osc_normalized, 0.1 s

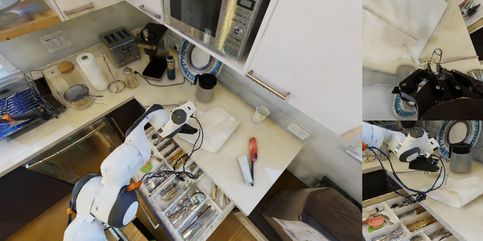R 800 255 122, 49 35 -79, -55 83 2, 24. Camera 329 -133 991, 41 35 -84, 65 -76 0

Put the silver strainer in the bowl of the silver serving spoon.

[0.027, 0.046, -0.002, -0.002, -0.003, -0.049, 1.00]
